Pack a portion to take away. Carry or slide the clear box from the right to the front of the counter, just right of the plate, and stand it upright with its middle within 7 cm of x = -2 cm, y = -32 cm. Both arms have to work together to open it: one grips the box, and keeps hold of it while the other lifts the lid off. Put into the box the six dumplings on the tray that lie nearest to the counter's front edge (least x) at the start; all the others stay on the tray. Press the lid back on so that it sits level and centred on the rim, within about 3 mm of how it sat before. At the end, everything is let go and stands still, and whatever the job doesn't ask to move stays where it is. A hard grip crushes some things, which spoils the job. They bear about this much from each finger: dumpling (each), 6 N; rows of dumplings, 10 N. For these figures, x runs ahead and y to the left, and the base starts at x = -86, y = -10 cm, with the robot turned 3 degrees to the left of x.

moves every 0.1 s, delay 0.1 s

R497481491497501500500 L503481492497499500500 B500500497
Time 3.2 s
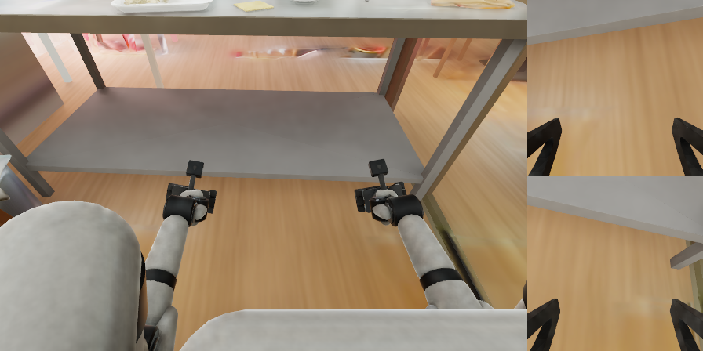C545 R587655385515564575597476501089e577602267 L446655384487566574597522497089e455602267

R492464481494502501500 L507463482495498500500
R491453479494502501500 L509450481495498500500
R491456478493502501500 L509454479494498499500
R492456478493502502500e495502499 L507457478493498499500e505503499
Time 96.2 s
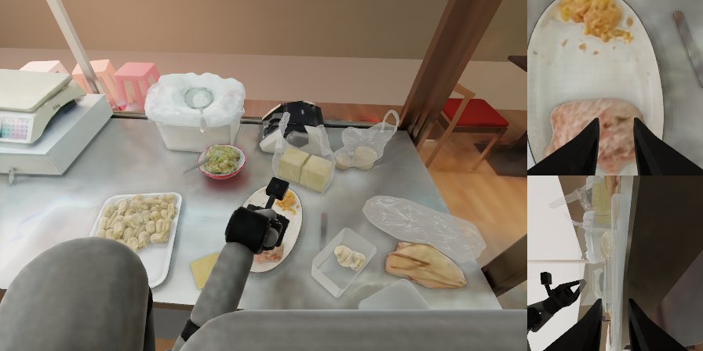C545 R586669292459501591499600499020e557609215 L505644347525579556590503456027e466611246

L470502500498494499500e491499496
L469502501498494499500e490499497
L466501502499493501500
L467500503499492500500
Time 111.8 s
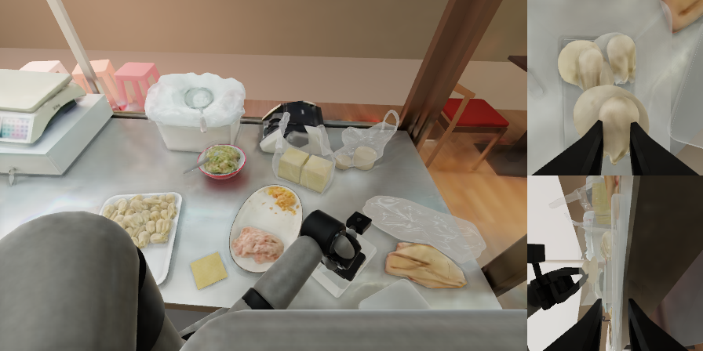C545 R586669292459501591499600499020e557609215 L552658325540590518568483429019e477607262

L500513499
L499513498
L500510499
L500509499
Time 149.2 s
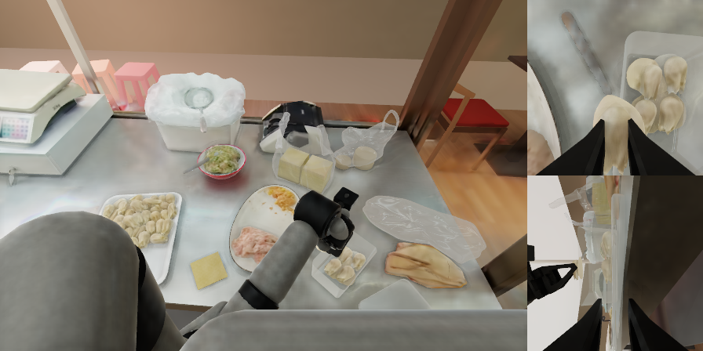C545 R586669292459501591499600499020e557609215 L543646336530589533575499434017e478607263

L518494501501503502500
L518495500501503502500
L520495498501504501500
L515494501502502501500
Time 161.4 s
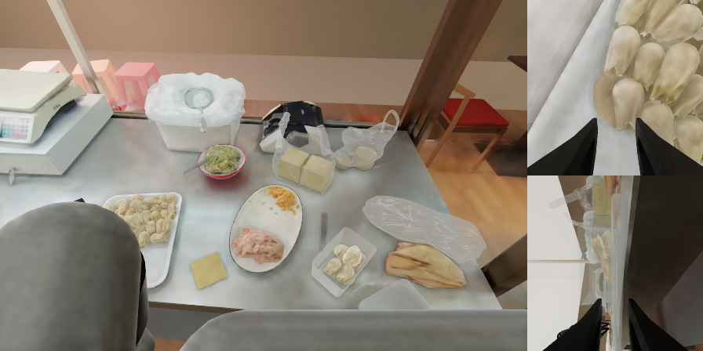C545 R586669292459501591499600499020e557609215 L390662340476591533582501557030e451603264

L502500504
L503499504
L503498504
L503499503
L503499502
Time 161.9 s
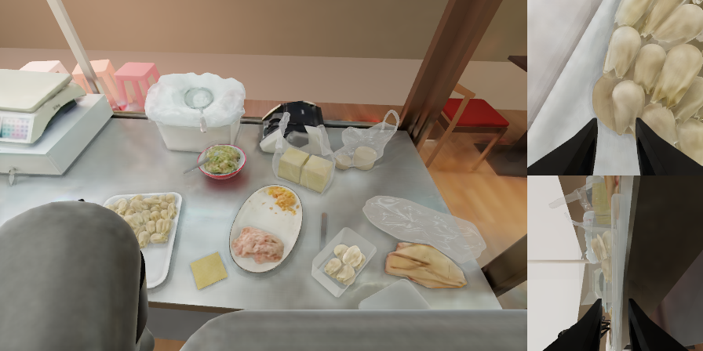C545 R586669292459501591499600499020e557609215 L390663341476591533582501557030e451603265

L502499502
hold
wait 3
L500498502500498500500
L500497504500495500500
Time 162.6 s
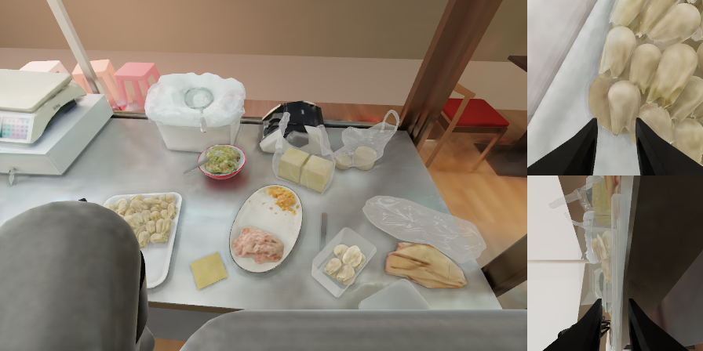C545 R586669292459501591499600499020e557609215 L390662342476591534582501557030e451602266

L499497506501493500500
L499500503500493500500
L499501500500495501500
hold
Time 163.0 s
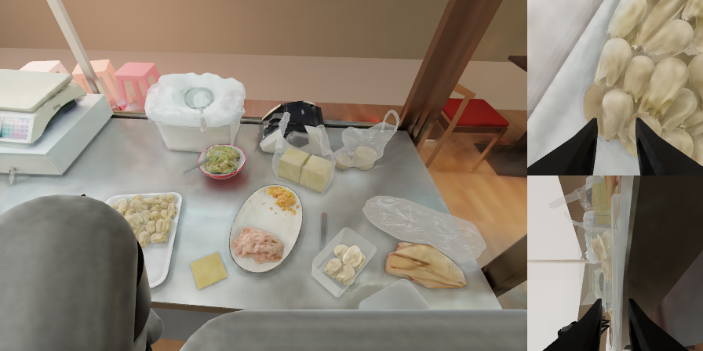C545 R586669292459501591499600499020e557609215 L391661344474591533579500562030e453602269

L496505499
L493510501
L494513501
L495511502
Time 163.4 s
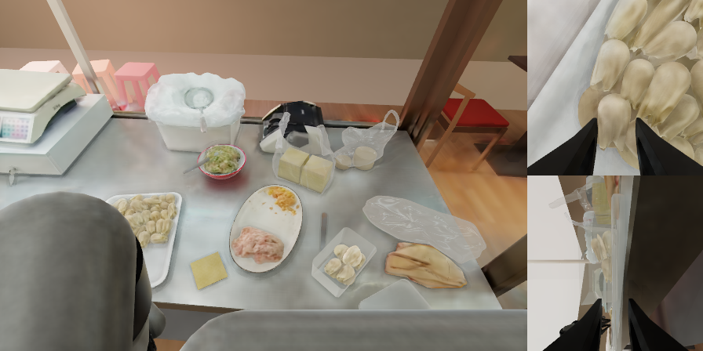C545 R586669292459501591499600499020e557609215 L390664345474591533578500563030e453601270

L495509501
L496507502e501495509
L499504501e503497507
L502502501
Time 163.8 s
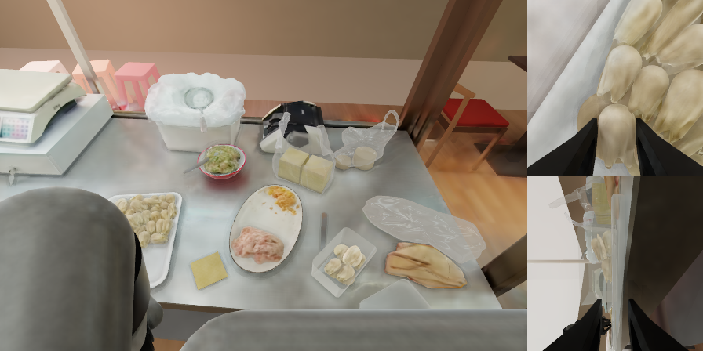C545 R586669292459501591499600499020e557609215 L388667346472591532578502563030e453600273

L501502500
L500501499
L500501499500499499491
L500501499500499499491
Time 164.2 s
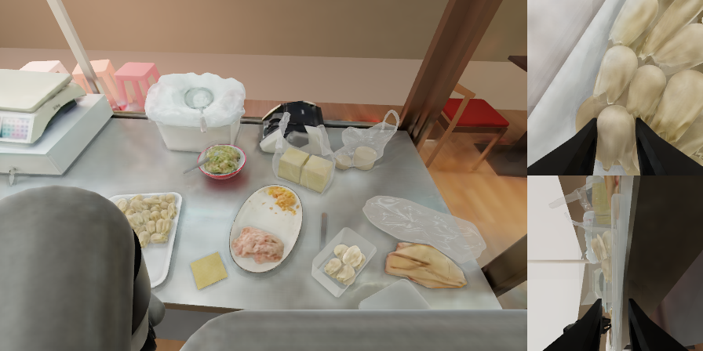C545 R586669292459501591499600499020e557609215 L388667346472591532578502563029e453599273

L501500500500500499495
L501500499
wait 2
L500491500
L500482499
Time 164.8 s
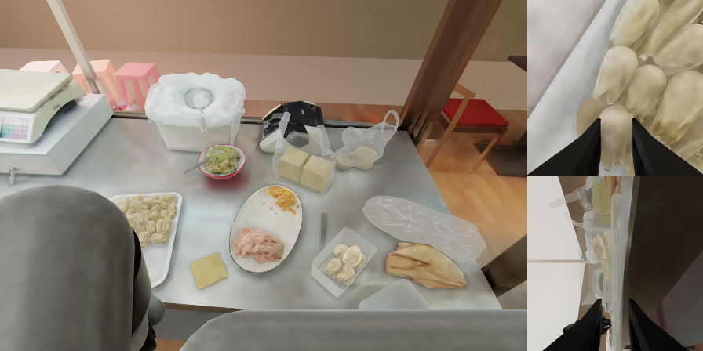C545 R586669292459501591499600499020e557609215 L388667346473591532578501563023e453599273

L499477500
L500478500
L501487499
L500495499
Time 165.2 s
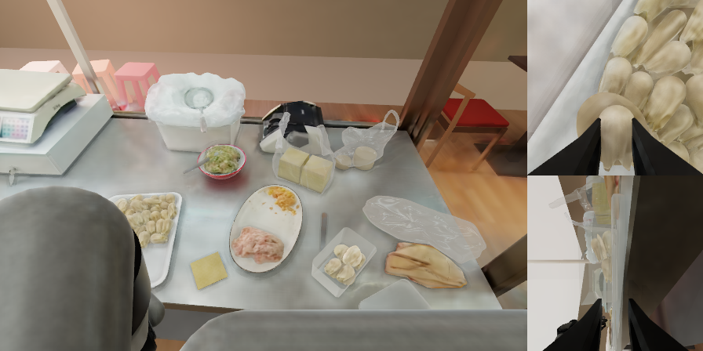C545 R586669292459501591499600499020e557609215 L388658347473590533578501563023e453599273

L500501497
L500501497
L501502498
L501502498
L500501498
hold
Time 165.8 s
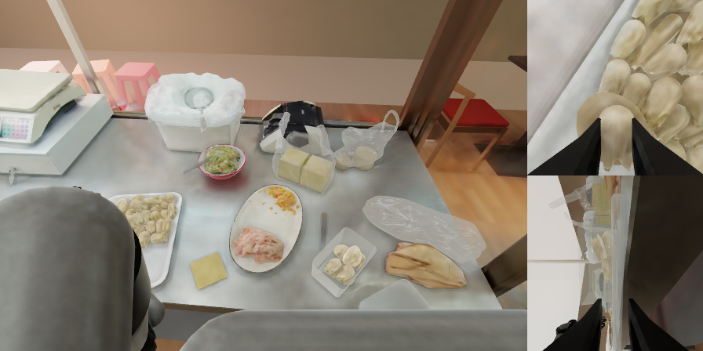C545 R586669292459501591499600499020e557609215 L388658347473590533578501563023e453600273

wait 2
L513492500
L525483501
L533483503501503500500
L535487503502506500500
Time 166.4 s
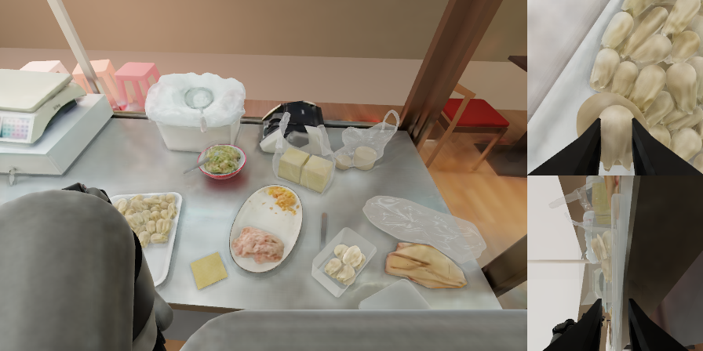C545 R586669292459501591499600499020e557609215 L394654347473591533578501562023e457602271

L538495501501509501500
L539499501501511501500
L538500500502512501500
L537499500502513501500
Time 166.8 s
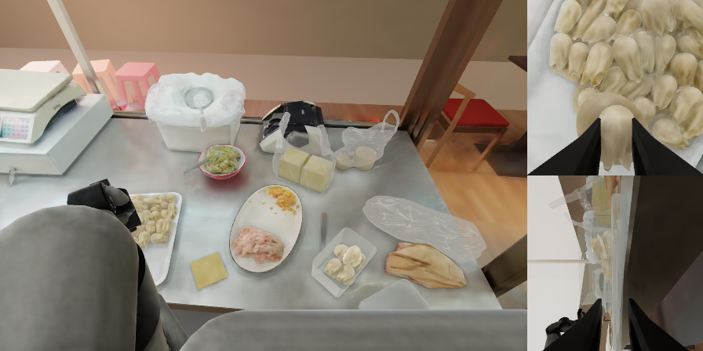C545 R586669292459501591499600499020e557609215 L408651348476589538585500552023e461606265

L538499501502513500500
L537498501503513500500
L537498501503513501500
L538498501503513501500
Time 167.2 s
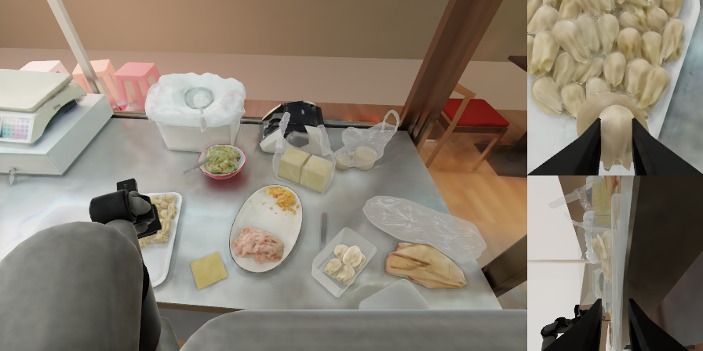C545 R586669292459501591499600499020e557609215 L423651348483588544593500536023e462610256

L537497503503513501500
L537496504503514501500
L537496503503514500500
L537496503504513500500
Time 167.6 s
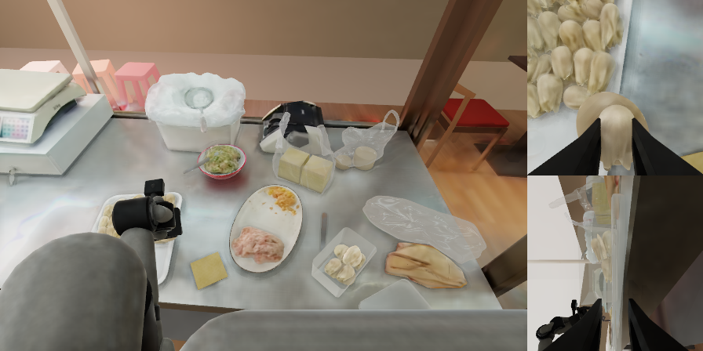C545 R586669292459501591499600499020e557609215 L438650348491587549598500519023e461611250

L537496503504513501500
L538496502504514501500
L536496501503513501500
L537496501503513501500
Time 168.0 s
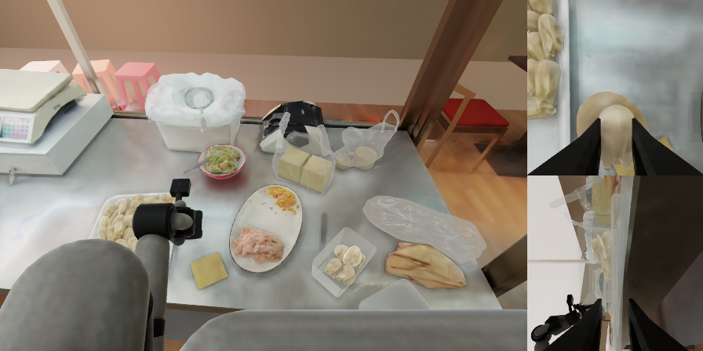C545 R586669292459501591499600499020e557609215 L453649349500585553600500501023e459611245

L537495501503512501500
L535495501502510501500
L535495501501509501500
L535494501501508501500
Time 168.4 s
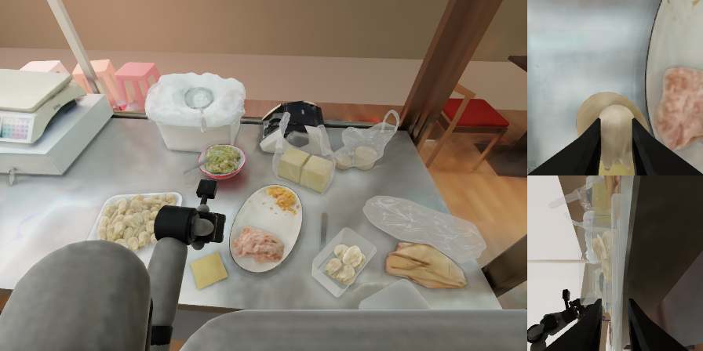C545 R586669292459501591499600499020e557609215 L469649348509584553599499485023e457610244

L533492502501508502500
L534493500501508502500
L534493500501508501500
L534494499500508501500
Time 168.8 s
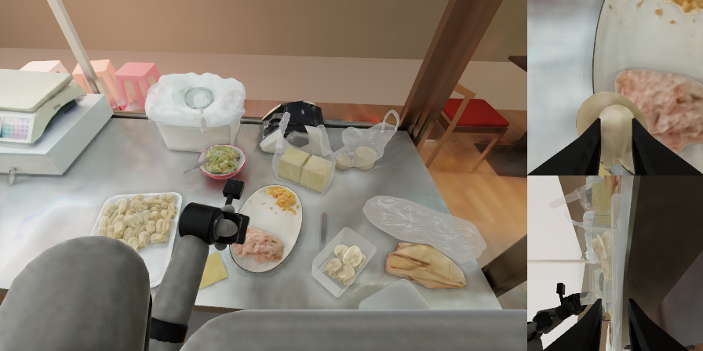C545 R586669292459501591499600499020e557609215 L484648347515584552596499473023e458610247

L533494500500508502500
L535494500501508501500
L535494500501508501500
L534495500501508501500
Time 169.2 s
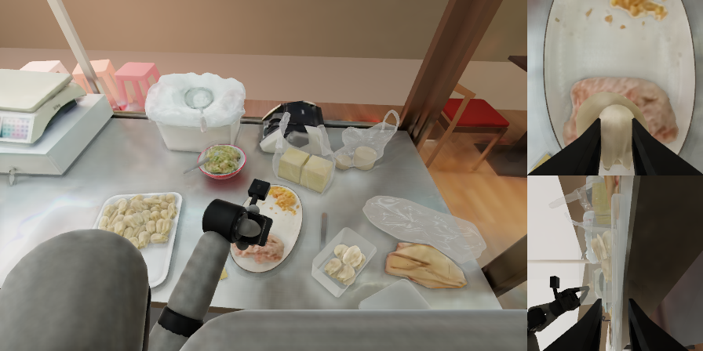C545 R586669292459501591499600499020e557609215 L500647345522585548592499460023e460609251

L534494499501508501500
L534494498501508502500
L535494495500508502500
L534494494500507501500e514500508
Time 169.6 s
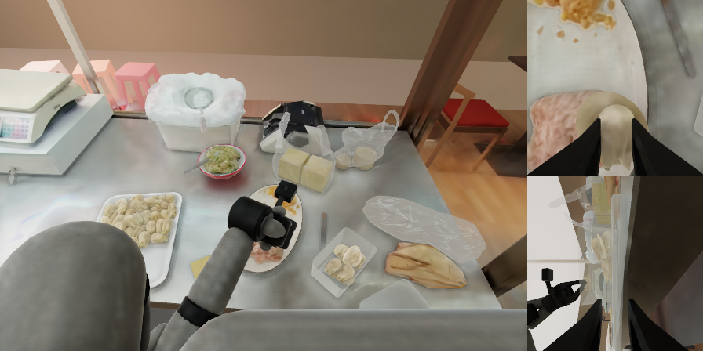C545 R586669292459501591499600499020e557609215 L513647343526585545587499451023e462609254

L533494491500507502500e516500506
L535496488498508502500
L535496486498509502500
L532495487499508502500
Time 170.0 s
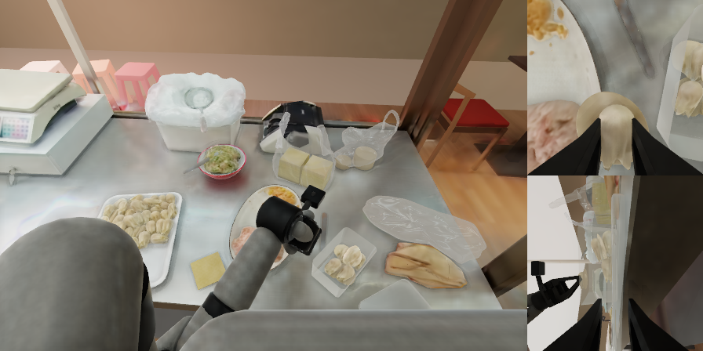C545 R586669292459501591499600499020e557609215 L528646337529588539580500441023e468609258

L531496484499507502500
L528497484499506503500
L518496491500504502500
L515496493500504501500
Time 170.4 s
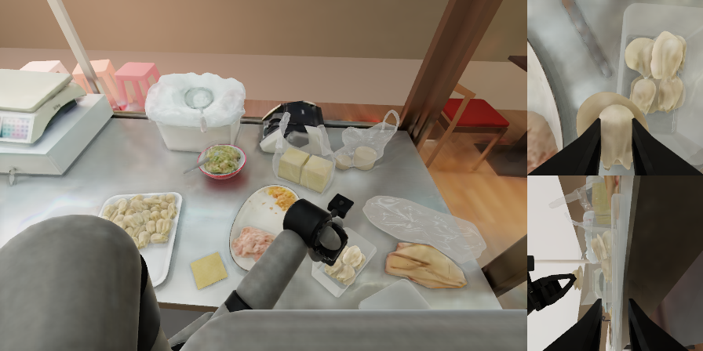C545 R586669292459501591499600499020e557609215 L539646330530589533575499433023e473608260

L515497493500504502500
L517497491500504502500e514499500
L513496495501503502500e512500499
L512499495499503500500
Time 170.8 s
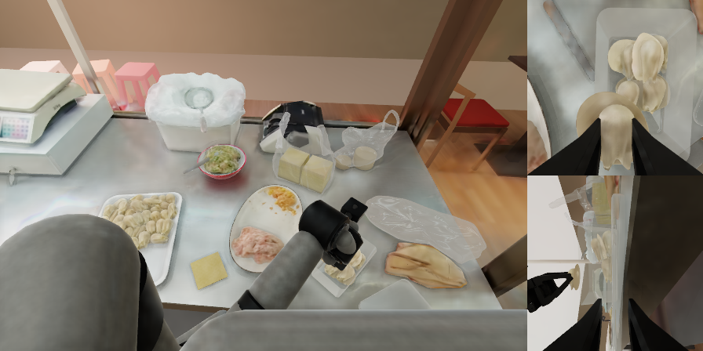C545 R586669292459501591499600499020e557609215 L543645329528590533572502431023e476608260

L510503493
L507503496
L509501496500502500500
L508501497
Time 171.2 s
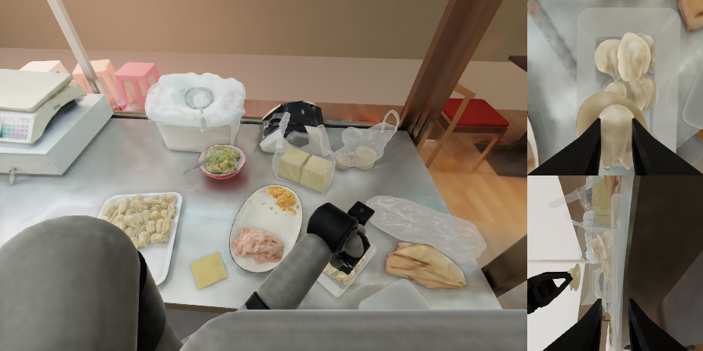C545 R586669292459501591499600499020e557609215 L546647326529591529570500429023e478608260

L508501498501502500500
L507500499
L505499500
L504496502
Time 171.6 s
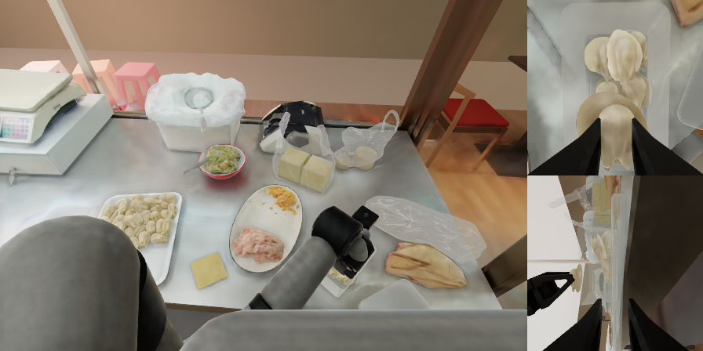C545 R586669292459501591499600499020e557609215 L548648325529592528569500428023e479608260

L503497501
L503497501
L502498501
L501498501
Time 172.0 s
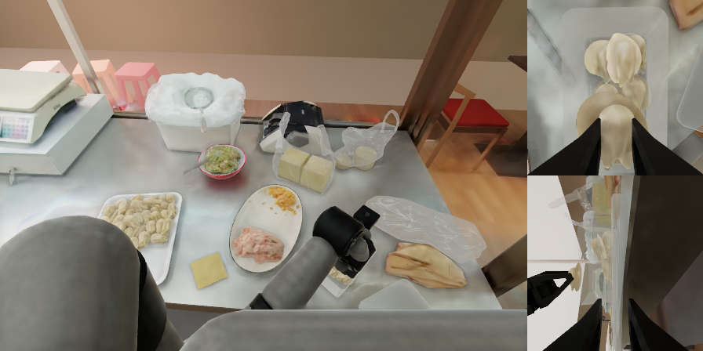C545 R586669292459501591499600499021e557609215 L548648325529591529569501428023e479608260

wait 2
R500499501 L504508505
R500499502 L507517509
R500499502 L503522506
R499499503 L500518504
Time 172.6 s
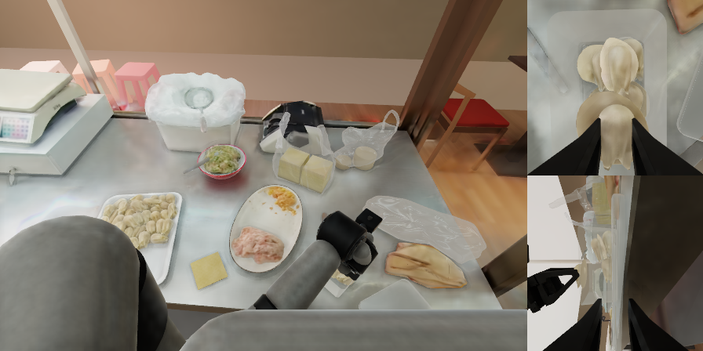C545 R586669292459501591499600499021e557609215 L551652326530591529568501427023e480608261

R499499503 L497513503
L497513501
L497511501
L497511501
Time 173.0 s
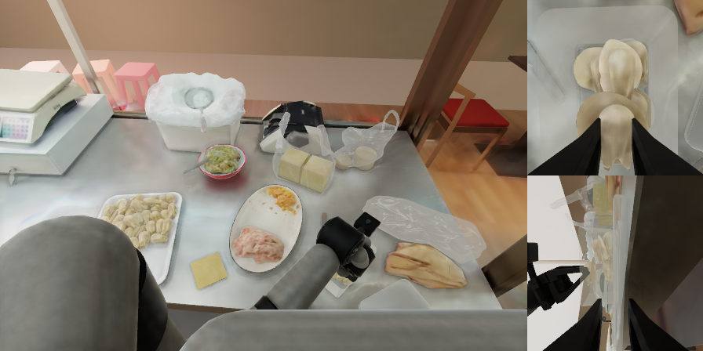C545 R586669293459500591499600499021e557609215 L552657327530591530568501427023e480608261

L497510501
L496508501
R500500500500501499495 L497508500
R500500500500501499495 L496509500e502501495
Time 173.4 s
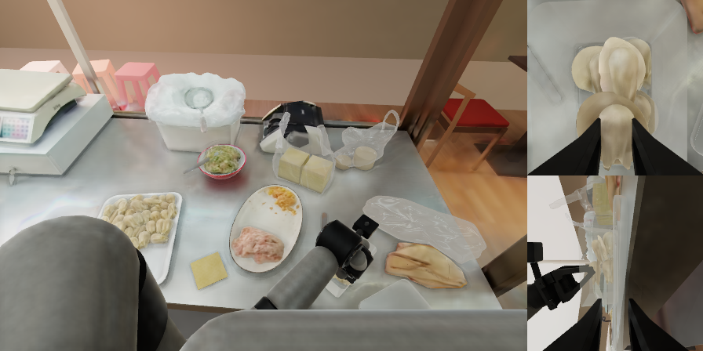C545 R585669293459500591499600499019e557609215 L552659328530590530568501427023e480608260

R500500499500500500495 L496510500
R501500499500500500495 L498506499499499500514
R501500499500500500495 L497506498499499500514
R500499499500500500495 L496504499499499500509
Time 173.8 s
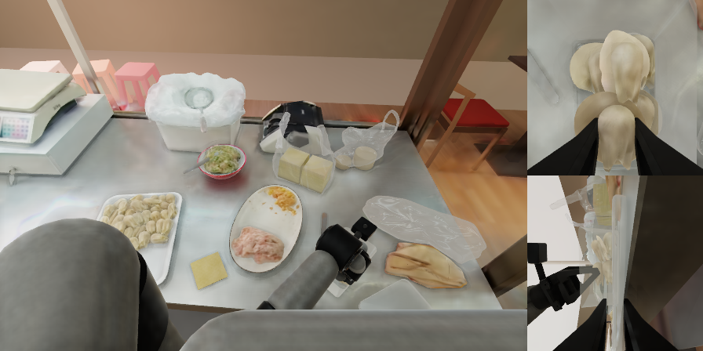C545 R585669293459500591499600499012e556609215 L552661327530590530568501427031e481608259

R500500499500500500495 L496502501
R501500499500500500495 L497501501
R500499500500500500495 L497502501
R500499500500500500495 L497501500
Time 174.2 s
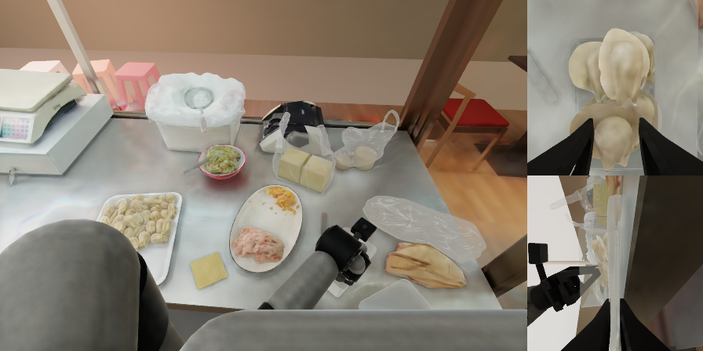C545 R585669293459500591499600499007e556609215 L551662327530590530569501427036e481608259

R500500500500500500495
R501500500500500500507
hold
hold
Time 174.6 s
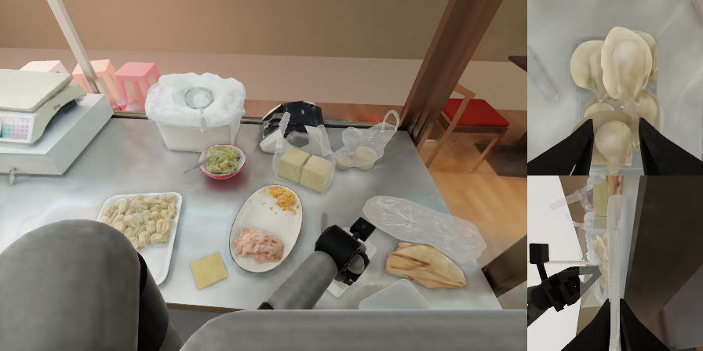C545 R585669293459500591499600499007e556609215 L551662327530591530569501428036e481608259

hold
R499487501 L500488500
R497474502 L500477500
R497467505 L501471500
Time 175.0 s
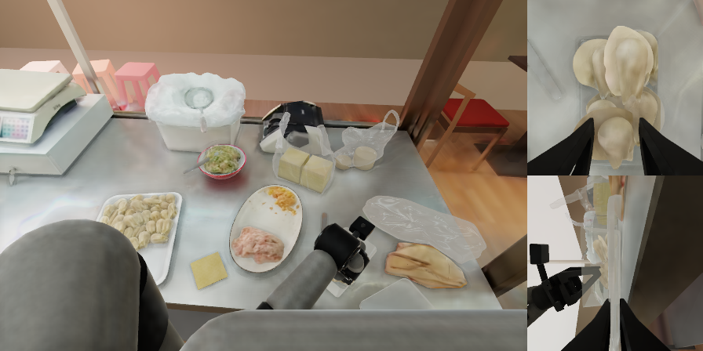C545 R586663294458501591501600499007e554609214 L550659328530591530570501429036e480608259

R494469503 L502471498
R495470502 L500469496
R495469504 L497467494
R492470507 L492468490503501498540
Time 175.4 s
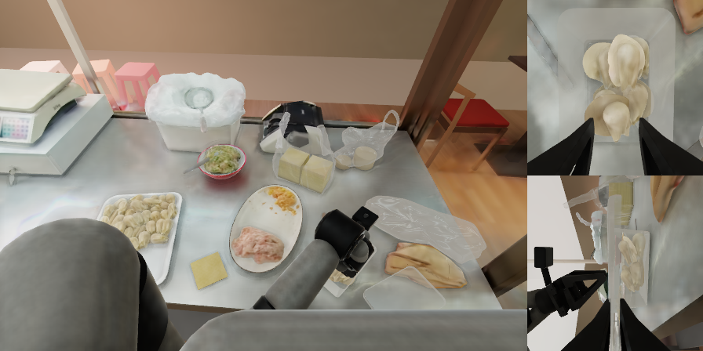C545 R584651296459501591500600499007e549608213 L549647326530591529570499428036e480608259

R494482506e489499503 L495481493503501498540e491501494
R497494503e498499499 L496497495501501500531e495500496
R495489504 L494491492503500498512
R487486512500495501500 L491477487507500494500
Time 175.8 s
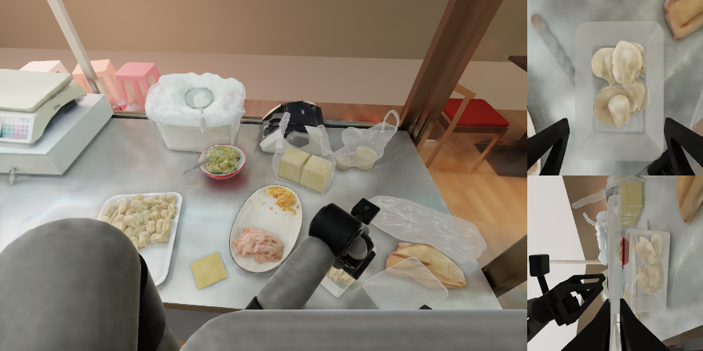C545 R583646297459501591500600499007e546608214 L547641325533589533570501428077e477608257

R480485521501491500500 L489472484509501491500
R478492525501490500500 L492486491506501495500
R478493527501490500500 L496498496
R478497525500490499500
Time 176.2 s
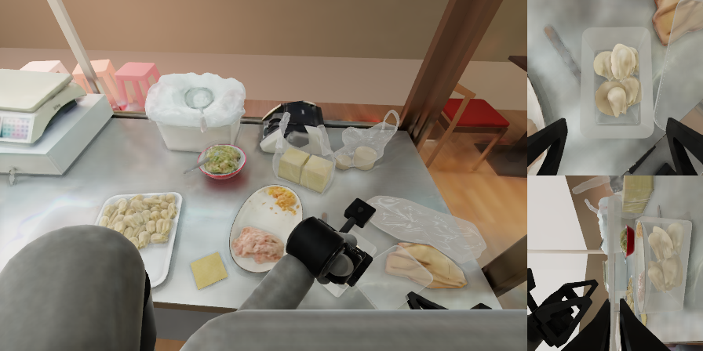C545 R576642304450500587499600499007e547609216 L543634321541583539569500428079e470609251

R478497525500490499500
R479497525500490499500 L501498500
R481498522500491499500 L502498500
R487498515500494500500
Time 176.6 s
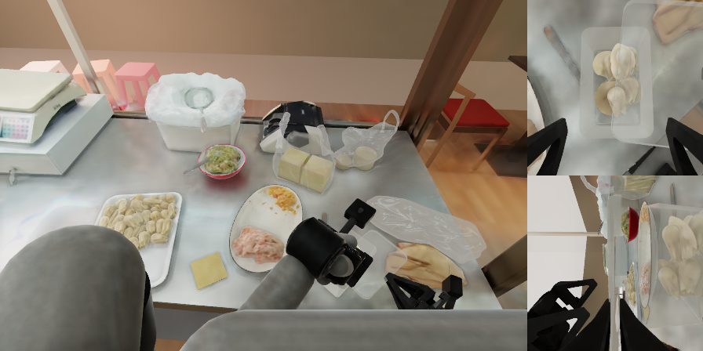C545 R567641313439500579500600500007e550611221 L543634321541582539569500427079e470609251

R490502511499496500500
R490505510499496500500e512500502
R489504510499496500500e513500501
R493501509500497500500
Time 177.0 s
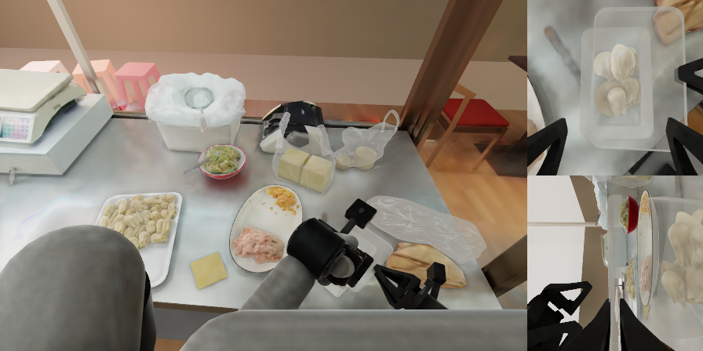C545 R562643318434501575500600499007e553612224 L543634321541582539569501427079e470609251

R497500506
R497502505
R497504504
R496506504
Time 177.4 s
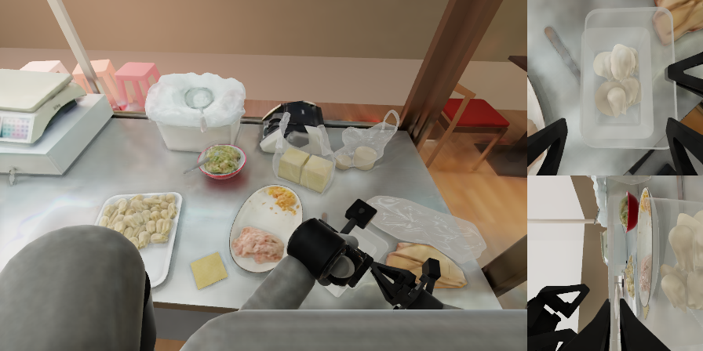C545 R561643319433501574500600499007e555612224 L543634320541582539569501427079e470609251

R497506504e509499497
R497506503e510498496
R498501501
hold
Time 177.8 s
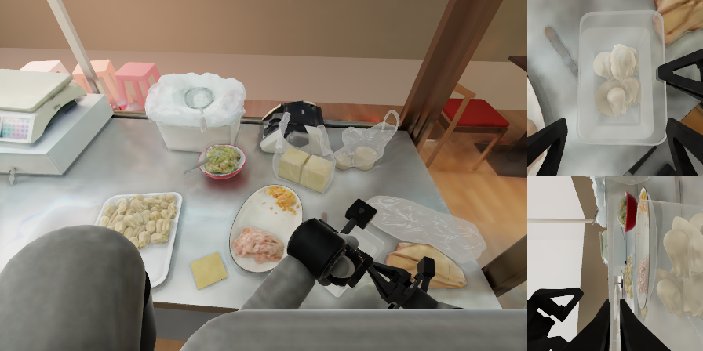C545 R560645321432501574500600499007e557612224 L543634320541582539569501427079e470609251

hold
hold
hold
hold
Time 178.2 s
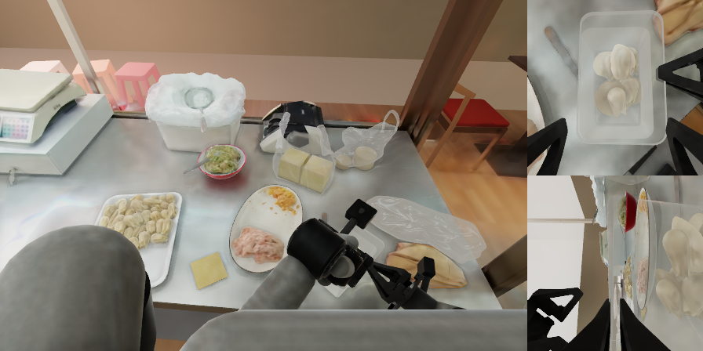C545 R560645321432501574500600499007e558612224 L543634320541582539569501427079e470609251

hold
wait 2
R498502502500499499500
R496504503499498498500
R497505502
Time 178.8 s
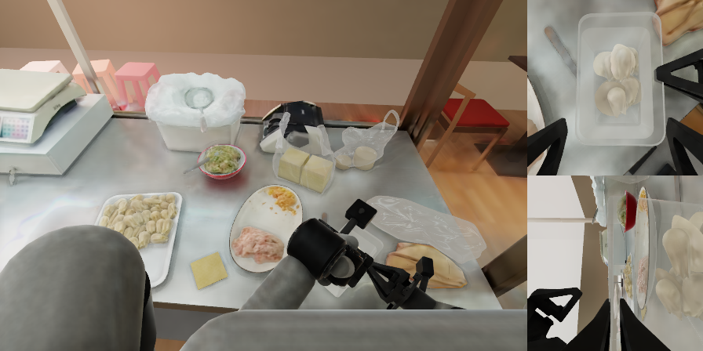C545 R560646321432501573500600499007e558612224 L543634320541582539569501427079e470609251

R499506501
R500507501
R500507500
R501503500e508498497
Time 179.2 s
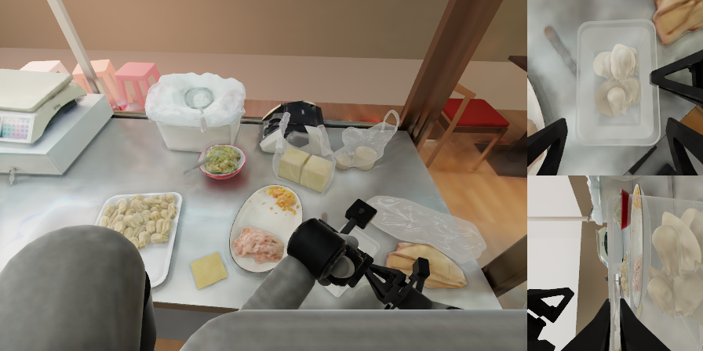C545 R559648321431502573501600498007e559612224 L543634320541582539569501427079e470609251

Re507498497
hold
hold
hold
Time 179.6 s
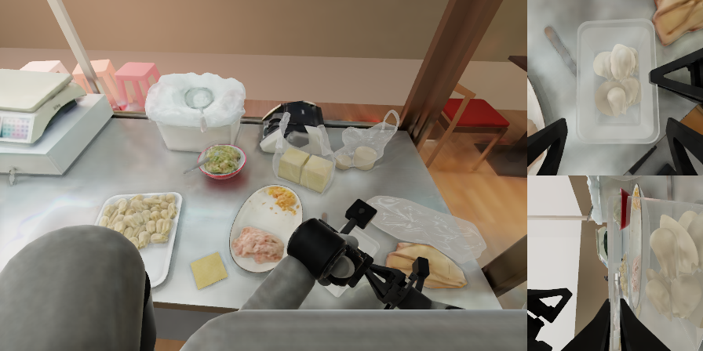C545 R559649322431502572501600498007e561612223 L543634320541582539569501427079e470609251

R500501501499501499500
R500502501
R500501501
R500502501
hold
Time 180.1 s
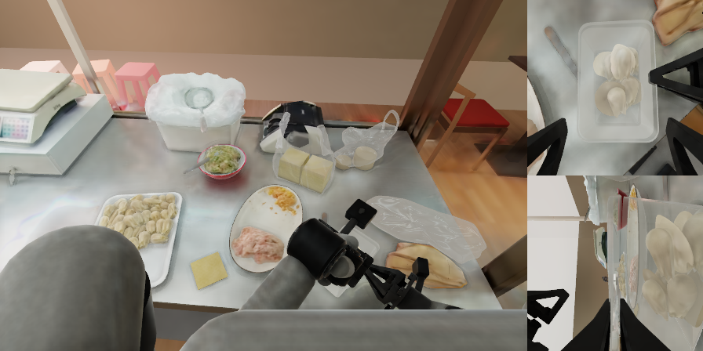C545 R559650322431504573502600497007e561612223 L543634320541582539569501427079e470609251

hold
R500497500500501501514
R500496500500501500508
R500497500e503498496
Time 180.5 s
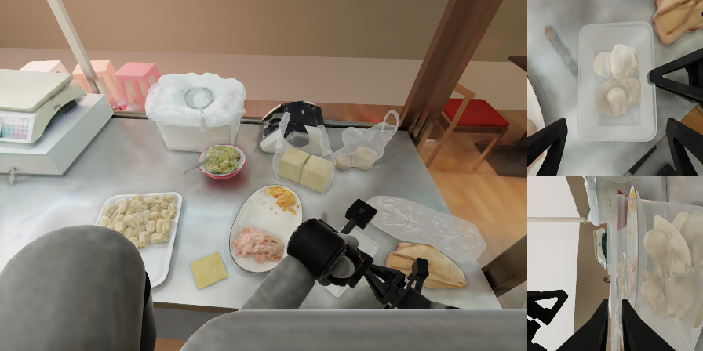C545 R559650322432503573502600497013e561612223 L543634320541582539569501427079e470609251

R500497500e505498497
R502499497
R503499495
R505498494
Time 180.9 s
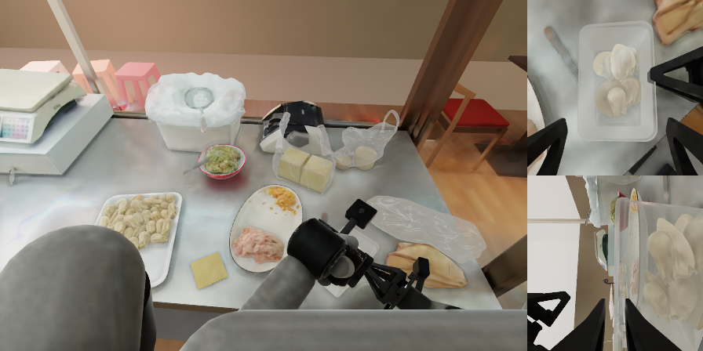C545 R559649322432503574502600497015e561611222 L543634320541582539569501427079e470609251

R505498494
R506497494
R505496494
R505496495e509496493
